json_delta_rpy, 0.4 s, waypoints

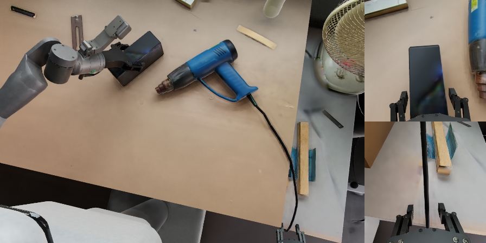R 91 -506 -154, 87 7 -50, 14 -99 10, 43. L 507 95 73, 52 -41 -75, -61 -79 1, 72. Camera 182 -166 857, 19 9 -98, 21 -98 -5

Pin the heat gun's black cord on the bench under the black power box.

{"right": {"position": {"x": -0.2, "y": 1.7, "z": -1.2}, "rotation": {"roll": 0.3, "pitch": 0.2, "yaw": 0.0}, "grip": 0.00}, "left": {"position": {"x": 1.1, "y": 1.2, "z": -0.5}, "rotation": {"roll": 0.5, "pitch": 0.1, "yaw": -0.1}, "grip": 0.22}}
